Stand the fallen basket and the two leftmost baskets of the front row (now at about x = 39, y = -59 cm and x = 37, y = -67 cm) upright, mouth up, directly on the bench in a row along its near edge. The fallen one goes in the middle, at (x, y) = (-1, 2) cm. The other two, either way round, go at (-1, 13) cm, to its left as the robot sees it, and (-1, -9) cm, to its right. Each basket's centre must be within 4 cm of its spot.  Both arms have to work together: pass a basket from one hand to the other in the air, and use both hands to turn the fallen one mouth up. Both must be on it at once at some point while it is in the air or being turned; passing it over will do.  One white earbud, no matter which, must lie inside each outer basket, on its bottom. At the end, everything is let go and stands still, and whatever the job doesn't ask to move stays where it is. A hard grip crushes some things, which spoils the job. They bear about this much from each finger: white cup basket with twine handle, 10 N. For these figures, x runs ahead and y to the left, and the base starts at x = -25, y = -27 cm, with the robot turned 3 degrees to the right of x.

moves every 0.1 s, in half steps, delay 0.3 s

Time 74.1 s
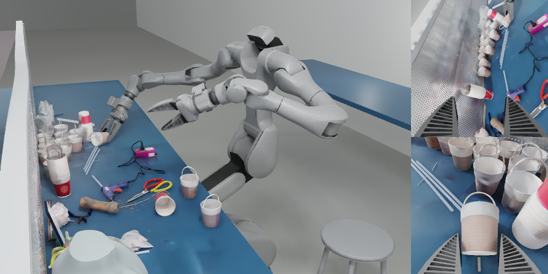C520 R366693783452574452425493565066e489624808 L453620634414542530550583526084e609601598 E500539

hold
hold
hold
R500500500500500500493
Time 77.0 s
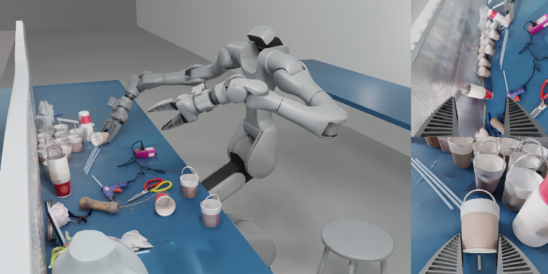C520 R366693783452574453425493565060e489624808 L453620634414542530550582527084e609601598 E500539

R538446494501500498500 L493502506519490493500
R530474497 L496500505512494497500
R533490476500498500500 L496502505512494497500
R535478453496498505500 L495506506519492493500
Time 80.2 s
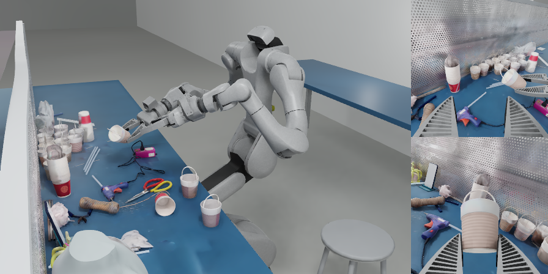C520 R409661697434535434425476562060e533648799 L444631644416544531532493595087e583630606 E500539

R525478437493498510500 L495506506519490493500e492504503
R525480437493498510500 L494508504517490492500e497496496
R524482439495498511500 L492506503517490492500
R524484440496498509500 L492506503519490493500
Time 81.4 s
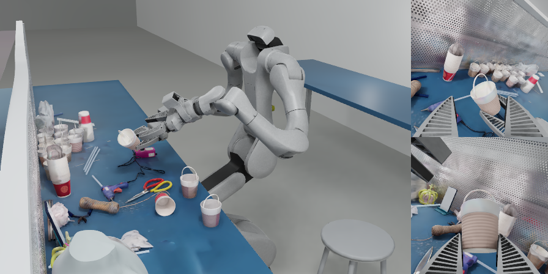C520 R424654663432517428427470561060e537652788 L440633648416544533512457589087e583628604 E500539

L494512508524490491500
R499506502 L494508504518492495500
R499506502 L495508506516492494500
R501504503 L496510509521490492500
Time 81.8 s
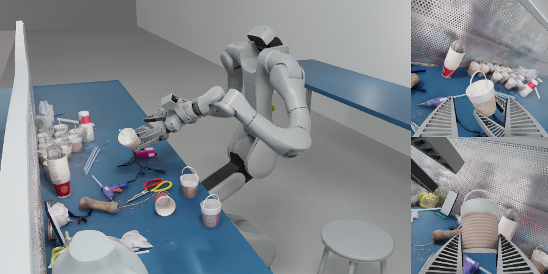C520 R425653661432515428427470562060e538653786 L439634648416545532506450586087e583626603 E500539

L495508506519490493500e504500500
L495510506517492492500e504494495
L494508504517490492500
L497506501511494494500
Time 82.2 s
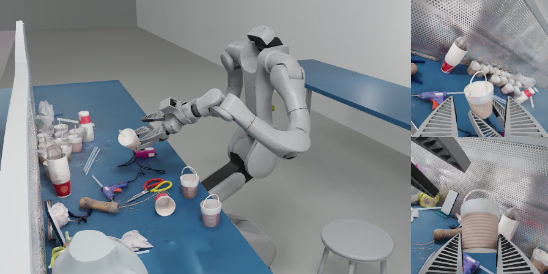C520 R425653661432516428427470562060e538653786 L438635650416544533498437578087e583628604 E500539

L500502504
hold
hold
hold
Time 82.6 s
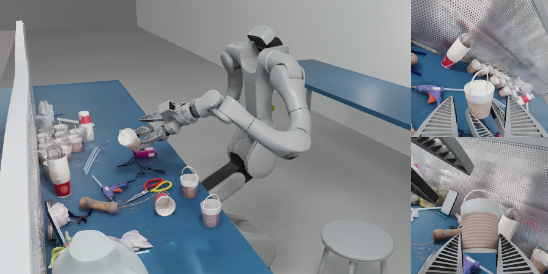C520 R425653661432516428427470562060e538653786 L437636650417544533492432573087e583628604 E500539

L484508506
L469516510
L455516512502498501500
L452514513
L465506508e478496496
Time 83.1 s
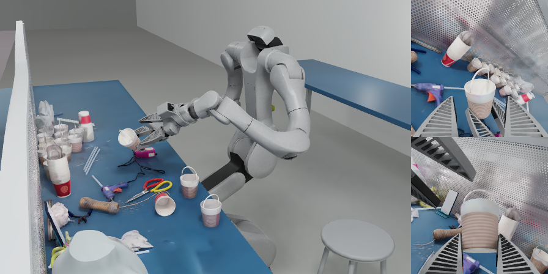C520 R425653662432516428427470562060e538653786 L435639651417545533492432573087e581629605 E500539

L472504507e483494494
L472508503
L473508505
L477504507
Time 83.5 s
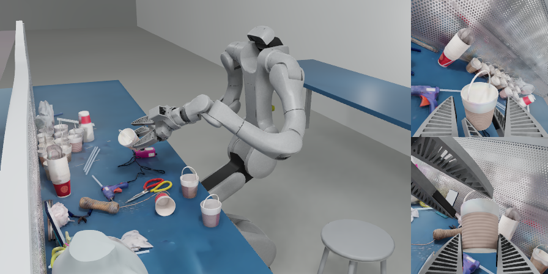C520 R425653662432516428427470562060e538653786 L427642654417545533491431572087e575630605 E500539

L487500505
L489500504501500503496
L488504503
L488506503
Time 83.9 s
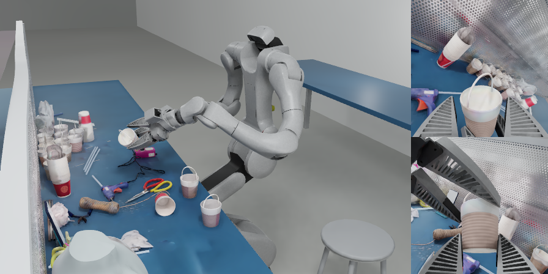C520 R425653662432516428427470562060e538653786 L423644655417545533491431572087e571630606 E500539

L488504503
L487502505
L489500504
L495498502
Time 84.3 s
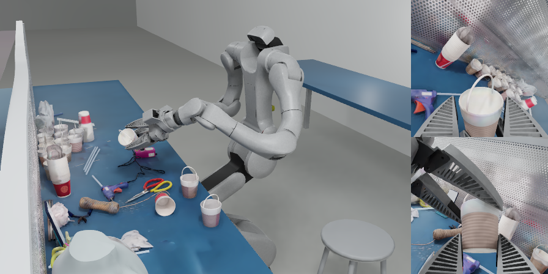C520 R425653662432516428427470562060e538653786 L422645656417544533492431572084e570630606 E500539

hold
hold
hold
L498498499500500500492
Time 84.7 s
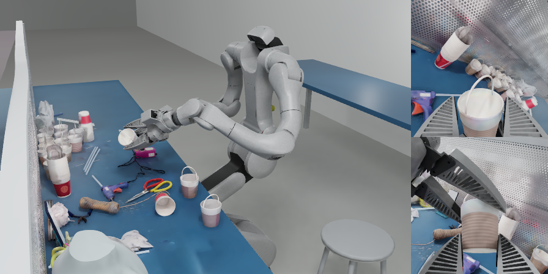C520 R425653662432516428427470562060e538653786 L420645656416544533492431572084e569631607 E500539

L500500500500500500492
hold
hold
hold
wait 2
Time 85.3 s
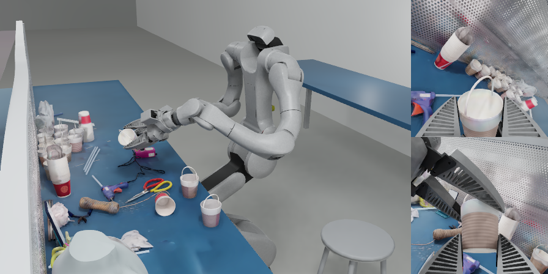C520 R425653662432516428427470562060e538653786 L420645656416544533492431572078e569631607 E500539

hold
hold
hold
R498500499499500502514
R500500500499500502514
R500502500500500500508
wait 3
R513496515
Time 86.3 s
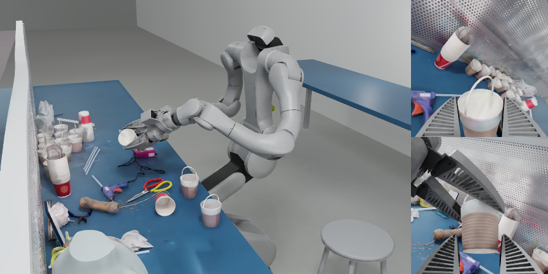C520 R425653661432516428427470562072e539653787 L420645656416544533492431572078e569631607 E500539

R527492528
R542490542 L514492484496498500500
R550490548 L530484470493496501500
R546494539 L530488474493496501500
R536498526 L541502473488494501500
R527496522 L555504464484492501500
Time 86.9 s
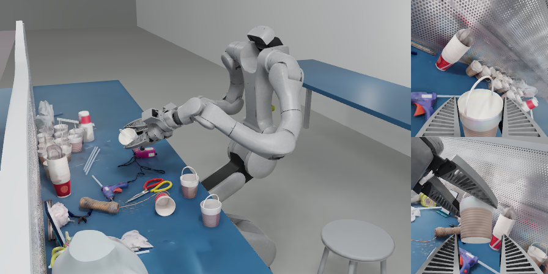C520 R431651669432515428428469562072e544650793 L422643653415544530491433573078e572630606 E500539

R516496512 L563512461482490500500
R509498504 L564516462479488501500
R504496502 L567520465479488501500
R503496499 L568520468479488501500
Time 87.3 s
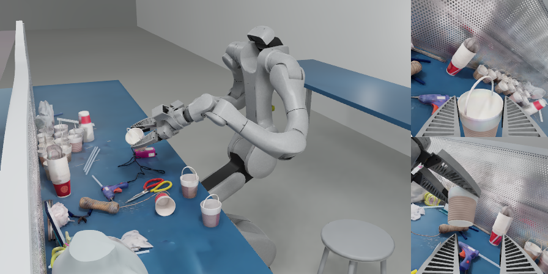C520 R436651674432516428428469562072e550646799 L430642648414545523489439579078e581629605 E500539

R501496498 L566522467479488501500e583484512
R501496498 L567522470482490500500e584480515
L566520471482490500500
L568520472481490502500
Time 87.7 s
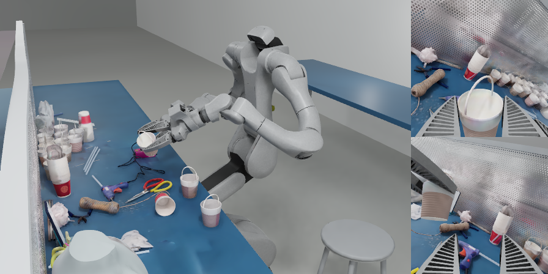C520 R436651674432516428427469562072e550646799 L443643639411544508484452586078e596628608 E500539

L568518472481490502500
L567522474482488500500
L567520474484488501500
L568518472484490501500
